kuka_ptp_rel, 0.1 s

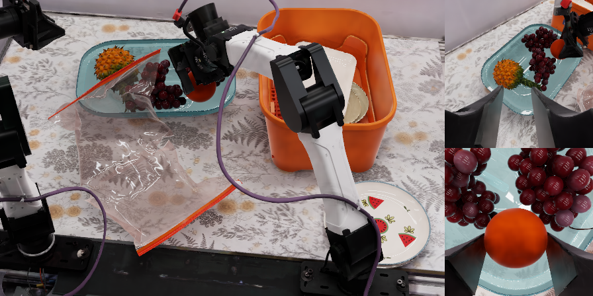R joints 39 126 102 -24 0 1, 437 52 94, 52 42 -74, 62 -78 0, 73. L joints 27 75 65 -18 66 26, 359 324 290, 74 -65 -19, -66 -76 2, 34. Camera -694 -139 1145, 66 8 -74, 12 -99 0

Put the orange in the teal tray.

R: PTP_REL {A1 0.01, A2 0.04, A3 -0.62, A4 0.69, A5 0.09, A6 -0.02}
R: GRIP(32.0)
L: GRIP(32.8)
